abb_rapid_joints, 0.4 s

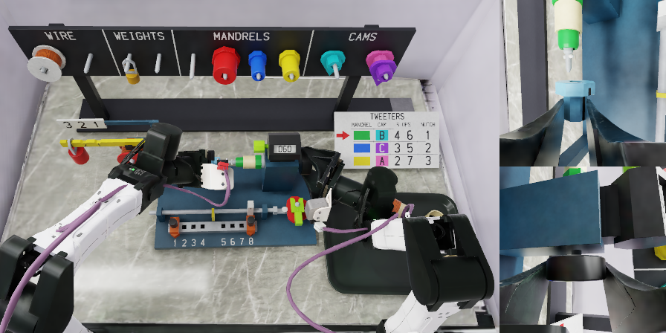R joints 4 105 33 59 -56 -88, 409 -157 126, 48 87 -11, 23 0 97, 64. L joints -24 99 67 -13 29 66, 399 69 131, 37 -70 -62, -86 1 -52, 26. Camera -24 5 951, 46 -3 -89, -2 -100 3
T_ROB_R: MoveAbsJ [3.7,104.9,33.4,59.5,-56.5,-88.1], vmax, fine, tool0;
T_ROB_R: g_MoveTo 64.1;
T_ROB_L: MoveAbsJ [-23.9,98.6,66.9,-12.9,28.9,66.3], vmax, fine, tool0;
T_ROB_L: g_MoveTo 26.0;

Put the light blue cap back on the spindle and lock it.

T_ROB_R: g_MoveTo 22.5;
T_ROB_L: MoveAbsJ [-23.8,99.0,67.3,-11.7,27.7,65.9], vmax, fine, tool0;
T_ROB_L: g_MoveTo 0.0;
